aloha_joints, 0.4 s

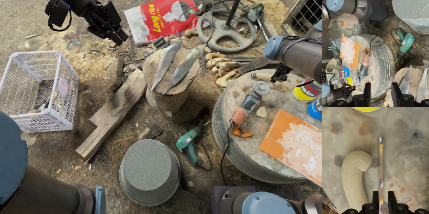R joints -103 -115 -101 -53 91 100, 551 -595 280, -1 0 -100, -92 39 1, 16. L joints -83 -100 -79 -120 49 -142, 484 80 589, -31 -68 -67, 22 63 -74, 31. Camera 62 -33 982, 44 -1 -90, -1 -100 1
[-1.444, -1.738, -1.387, -2.102, 0.857, -2.470, 0.35, -1.806, -2.008, -1.765, -0.928, 1.595, 1.737, 0.18]

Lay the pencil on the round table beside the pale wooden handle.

[-1.444, -1.738, -1.387, -2.102, 0.857, -2.470, 0.35, -1.814, -1.865, -1.690, -1.139, 1.593, 1.729, 0.49]
